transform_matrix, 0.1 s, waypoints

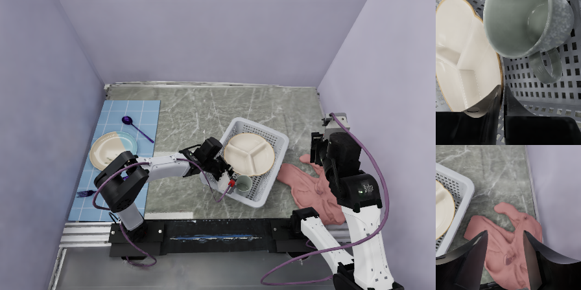R 194 -336 317, 85 -23 -47, -13 -96 25, 45. L 230 -57 83, -1 -76 -65, -57 54 -62, 5. Camera -175 24 970, 50 -3 -86, -2 -100 2
right matrix: 0.506 -0.126 0.853 0.194 0.155 -0.960 -0.233 -0.336 0.849 0.250 -0.466 0.317; gripper: 0.045
left matrix: -0.821 -0.571 -0.008 0.230 -0.365 0.536 -0.761 -0.057 0.438 -0.622 -0.649 0.083; gripper: 0.005

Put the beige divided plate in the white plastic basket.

right matrix: 0.512 -0.125 0.850 0.195 0.154 -0.960 -0.234 -0.337 0.845 0.251 -0.472 0.317; gripper: 0.046
left matrix: -0.815 -0.579 0.009 0.233 -0.388 0.535 -0.751 -0.054 0.430 -0.616 -0.661 0.085; gripper: 0.022
